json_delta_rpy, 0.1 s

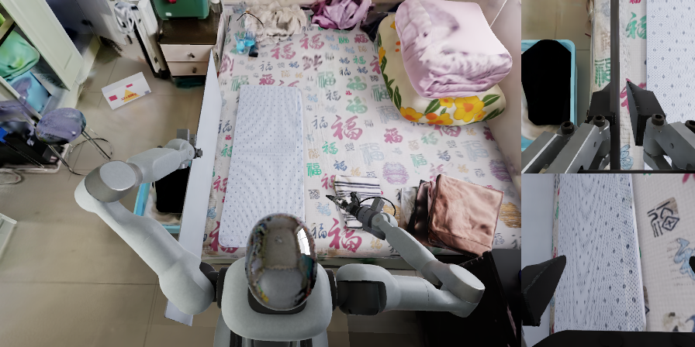R 475 -282 333, 61 56 -56, -9 -65 -75, 98. L 611 351 515, 54 1 -84, 1 -100 0, 13. Camera -112 26 1620, 49 3 -87, 3 -100 -1

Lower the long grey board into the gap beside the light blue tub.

{"right": {"grip": 0.99}, "left": {"position": {"x": 0.0, "y": 0.2, "z": -1.7}}}
